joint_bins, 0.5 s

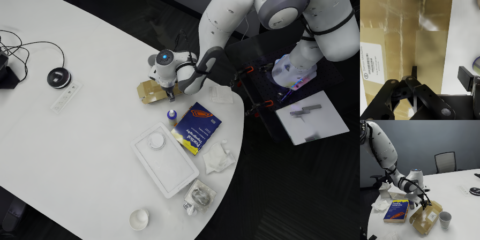R joints -19 46 2 -110 -4 157 -12, 578 -170 93, 0 1 -100, 6 100 1, 67. Camera 698 256 1096, -11 -26 -96, -92 39 0

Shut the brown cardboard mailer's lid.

127 137 129 134 129 131 127 193
